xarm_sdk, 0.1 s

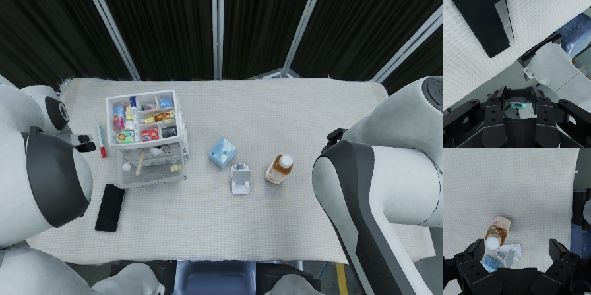R 332 -253 319, 1 1 -100, -100 2 -1, 85. L 244 423 147, -79 -26 -56, -13 -82 56, 33. Camera 165 -6 872, 35 2 -94, 7 -100 1
right.set_servo_cartesian([332.0, -253.2, 318.8, -179.5, 0.8, -91.1])
right.set_gripper_position(850)
left.set_servo_cartesian([243.8, 422.6, 146.9, 135.0, 37.8, -40.2])
left.set_gripper_position(331)

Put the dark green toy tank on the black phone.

left.set_servo_cartesian([247.0, 422.6, 121.8, 144.4, 47.9, -22.6])
left.set_gripper_position(1)
